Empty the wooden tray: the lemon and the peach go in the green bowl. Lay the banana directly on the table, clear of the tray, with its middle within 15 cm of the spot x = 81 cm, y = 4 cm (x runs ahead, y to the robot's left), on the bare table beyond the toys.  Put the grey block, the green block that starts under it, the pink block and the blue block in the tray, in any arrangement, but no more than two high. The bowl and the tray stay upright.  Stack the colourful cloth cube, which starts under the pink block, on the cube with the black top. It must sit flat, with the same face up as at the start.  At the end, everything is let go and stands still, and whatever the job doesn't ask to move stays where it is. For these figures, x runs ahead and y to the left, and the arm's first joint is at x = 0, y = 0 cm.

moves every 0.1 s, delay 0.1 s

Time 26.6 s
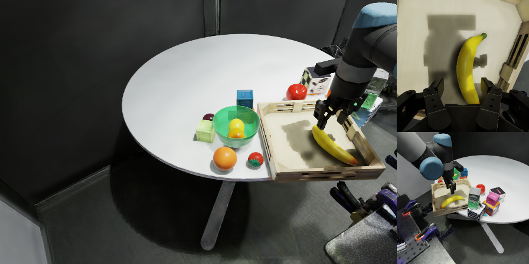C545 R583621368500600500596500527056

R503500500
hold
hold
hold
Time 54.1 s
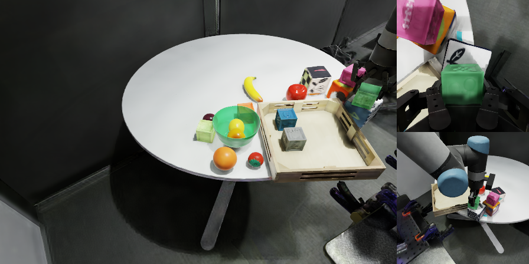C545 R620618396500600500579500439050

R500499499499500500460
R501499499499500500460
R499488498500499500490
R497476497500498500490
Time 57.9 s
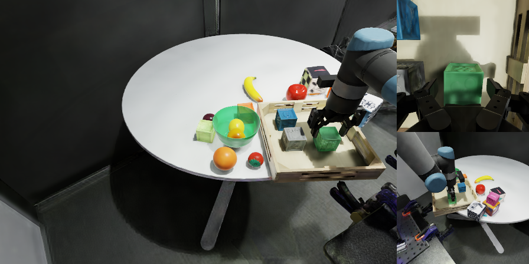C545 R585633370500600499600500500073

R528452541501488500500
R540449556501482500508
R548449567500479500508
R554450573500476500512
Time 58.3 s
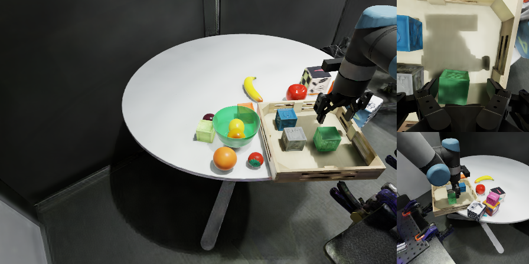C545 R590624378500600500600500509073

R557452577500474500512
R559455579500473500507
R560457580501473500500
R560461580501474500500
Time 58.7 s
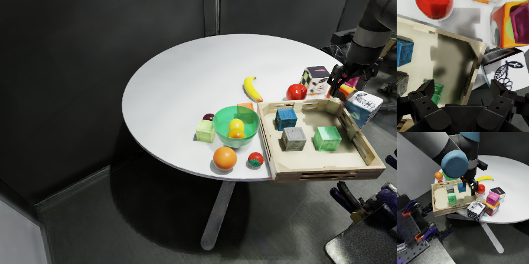C545 R603612396500600499596500529084

R559465579500475500500
R553476570500479500500
R546486560500483500500
R533493542500489500500
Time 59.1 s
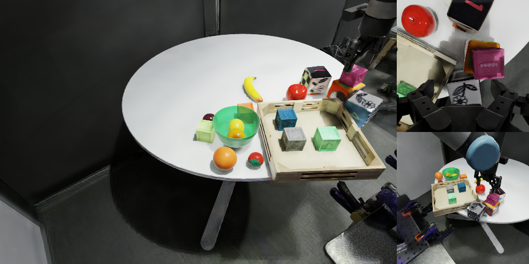C545 R616604415500600500587500549085

R522497527500493500500
R513499515500497500500
R508500508
R505500504
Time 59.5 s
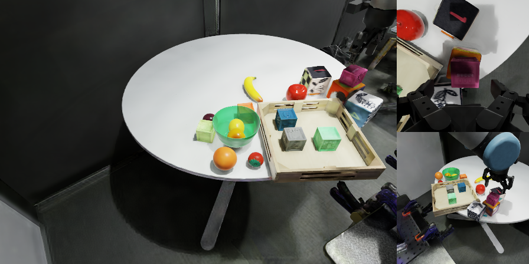C545 R622603423500600500583500555085

R504501502
R503500501
hold
hold
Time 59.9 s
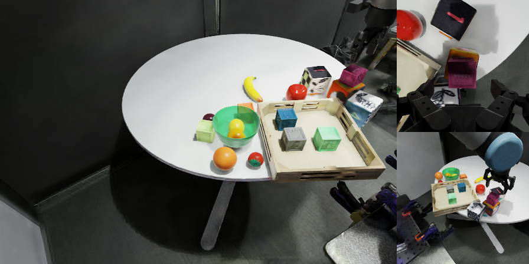C545 R622603423500600500583500555085

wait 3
R498513500
R498526500500501500500
R498535500
R498540500
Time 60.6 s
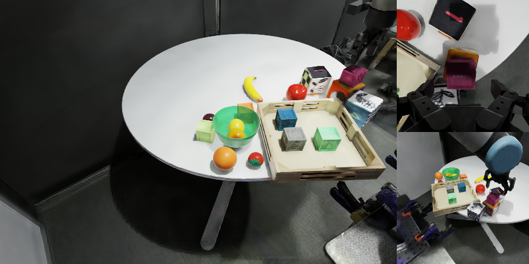C545 R623605424500600500584500555085

R498537499
R498533499
R498527499500500500492
R498522499500500500492
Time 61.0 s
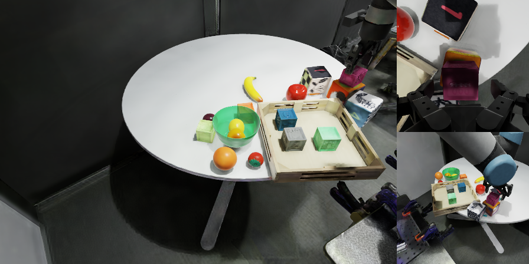C545 R623615424500600500584500554085

R498516499500500500483
R498511499500500500483
R498506499500500500460
R498503499500500500460
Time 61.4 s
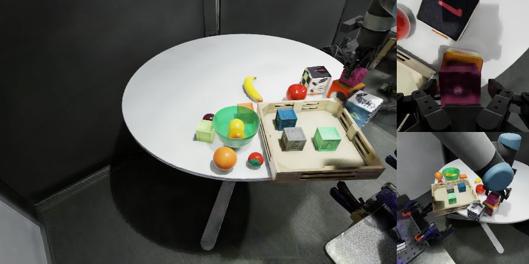C545 R623618424500600500584500554071

R498500499500500500460
R498497499500500500460
R498497499500500500460
R498497499500500500460
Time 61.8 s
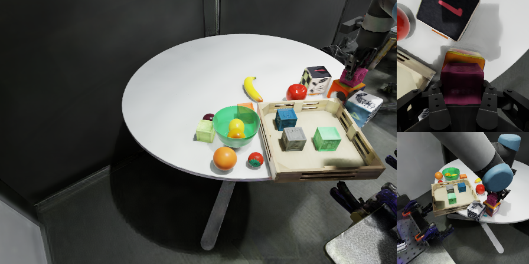C545 R623618424500600500584500554045

R498497499500500500460
R499498499500500500460
R499498499
R499498499
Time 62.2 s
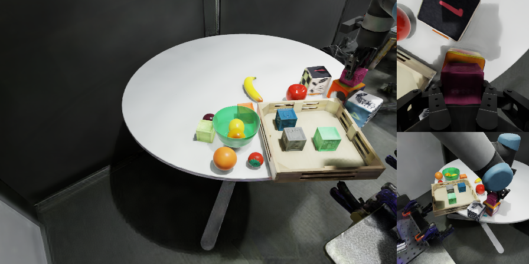C545 R622618423500600500584500554045

hold
hold
hold
hold
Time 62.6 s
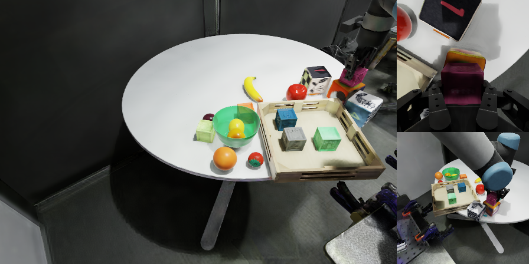C545 R622617423500600500584500554045

hold
R498489499
R496477497500502500490
R476474481500509500490
R457473466500516500490
R438483451500525500490
R426494440500531500490
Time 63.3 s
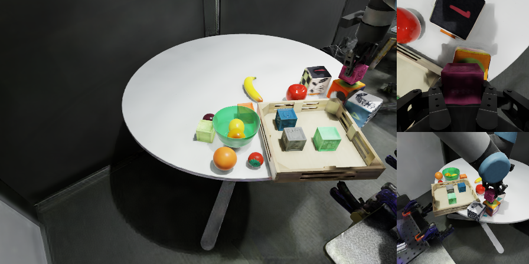C545 R617612419500600500588500548045

R420509435500534500490
R418520433500536500490
R427533441500533500490
R438543449500529500490
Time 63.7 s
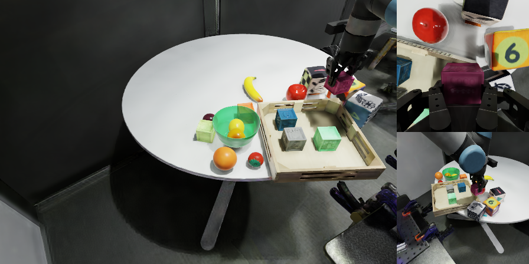C545 R599613404500600500597500523045

R456548464500522500490
R472550477500516500490
R484546487500510500490
R492542493500506500490
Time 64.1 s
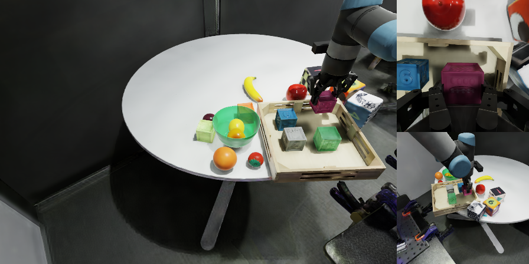C545 R587623394500600500600500503045

R496535496500503500490
R498529498
R499523499
R500519499
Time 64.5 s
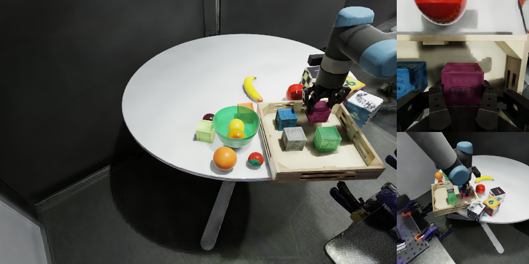C545 R585631393500600500600500499045

R500514499
R500510499
R500506500
R500504500
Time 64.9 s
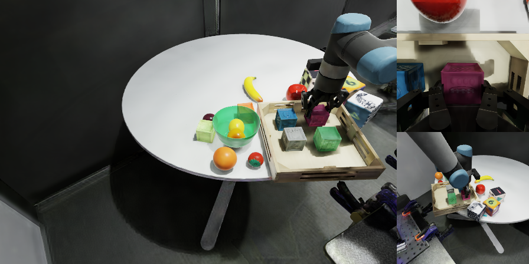C545 R585635393500600500600500499045

R500503500
hold
hold
hold
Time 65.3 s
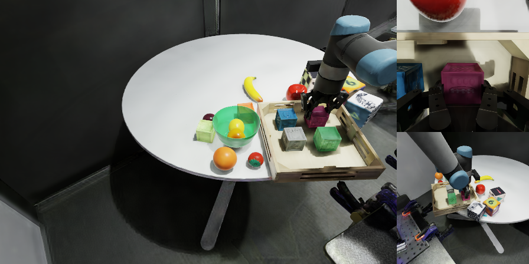C545 R585636393500600500600500499045

hold
R500498501500500500524
R500498501500500500524
R500497501500500500524
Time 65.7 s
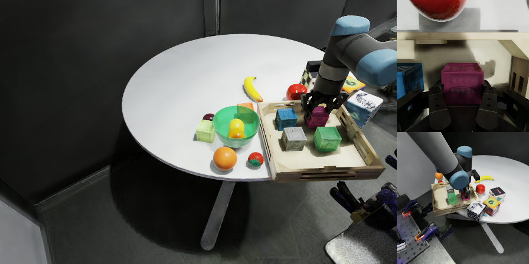C545 R585636393500600500600500499045

R500496500500500500524
R501481502500499500524
R503466503500498500509
R521456518500493500505
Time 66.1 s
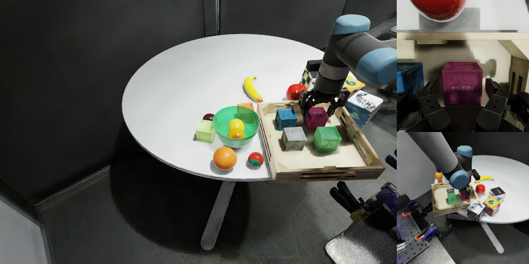C545 R585634393500600499600500499069

R539449532500488500505
R559454548500482500510
R573460559501478500510
R582468566501476500513
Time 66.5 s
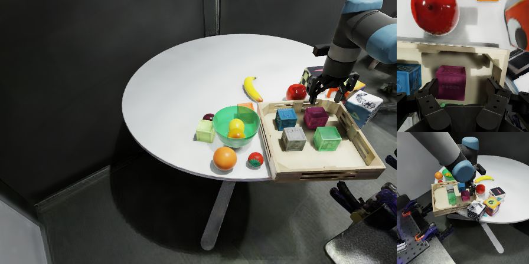C545 R592624399500600499600500508073

R586474569501475500511
R579481562500478500508
R571487555500482500506
R551492538500488500500
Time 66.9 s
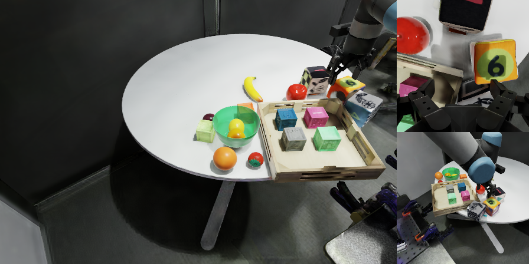C545 R611617416500600500596500528084

R534496524500492500500
R520499513500496500500
R511500506
R506501503
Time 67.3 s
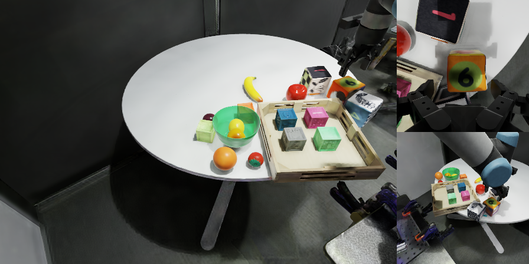C545 R621616423500600500593500536085

R504501501
R502501500
hold
hold
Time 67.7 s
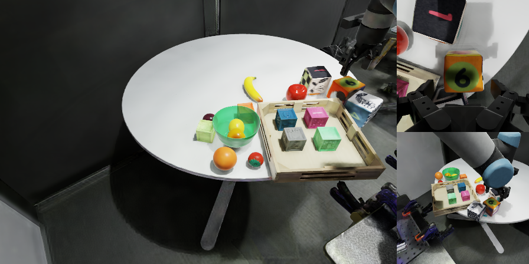C545 R622616424500600500593500536085

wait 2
R500512500
R501524501
R501533501
R501538500
R500535500
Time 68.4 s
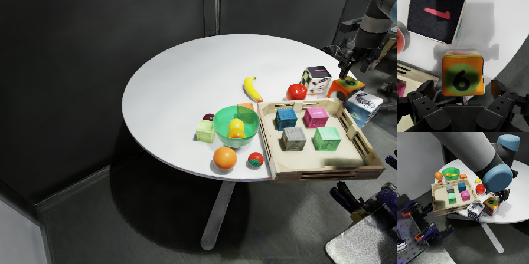C545 R622620424500600500593500536085

R500532499
R500527499
R500522499
R500518499
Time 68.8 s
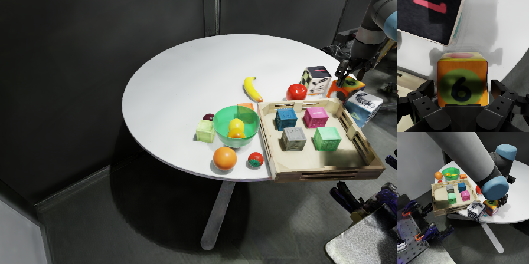C545 R622628424500600500593500536085

R500515499
R500511499
R500508500
R500504500500499500460
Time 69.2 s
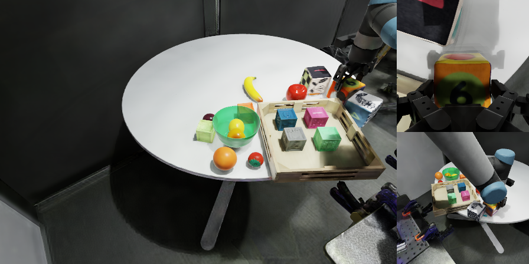C545 R622632424500600500593500536085

R500502500500499500460
R500499500500499500460
R500497500
R500497500500500500460
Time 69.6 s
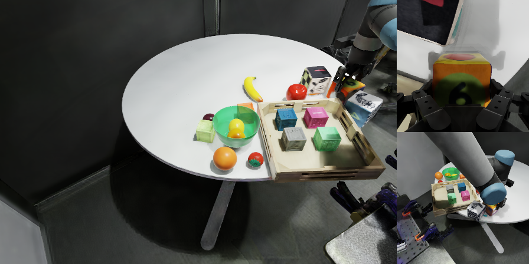C545 R622632424500600500593500537076

R500497500500500500460
R500497500500500500460
R500497500
R500497500
R500497500
R500498501
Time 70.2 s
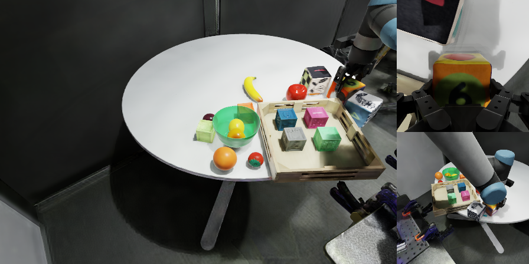C545 R622632424500600500593500537076

hold
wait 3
R500486500
R500472500
R500447500
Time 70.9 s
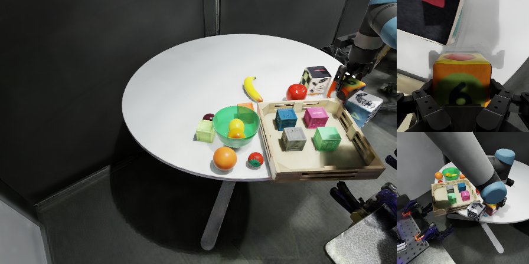C545 R622631424500600500593500537076

R500427500
R497414503500502500490
R494407506500504500490
R478423524500511500490
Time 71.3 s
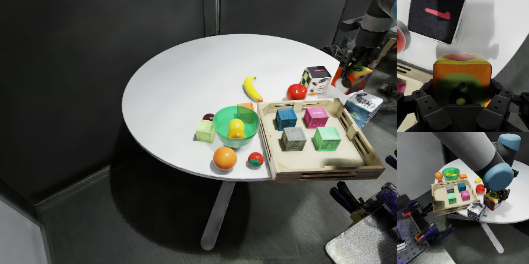C545 R622613424500600500593500536076

R461441541500518500490
R451466551500522500490
R446486556500523500490
R451504549500521500490
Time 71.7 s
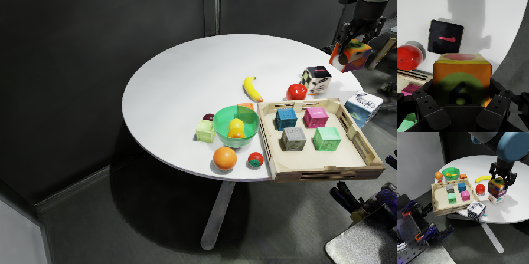C545 R614599434500600500598500522076

R458515542499517500490
R469523529499513500490
R479527519499509500490
R487527510499505500490
